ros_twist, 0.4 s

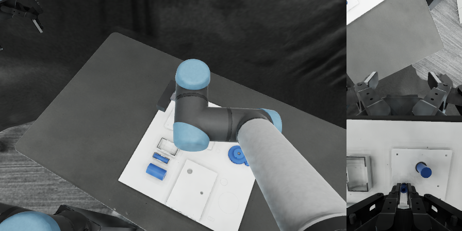R 452 88 44, 0 0 -100, 100 0 0, 11. L 351 469 363, -1 0 -100, -87 50 1, 85. Camera 154 -10 766, 39 19 -90, 44 -90 0

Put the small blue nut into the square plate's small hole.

right_twist: {linear: {x: 0.000, y: 0.000, z: -0.006}, angular: {x: 0.00, y: 0.00, z: 0.00}}
right_gripper: {position: 0.000}
left_twist: {linear: {x: 0.000, y: 0.000, z: 0.000}, angular: {x: 0.00, y: 0.00, z: 0.00}}
left_gripper: {position: 0.085}
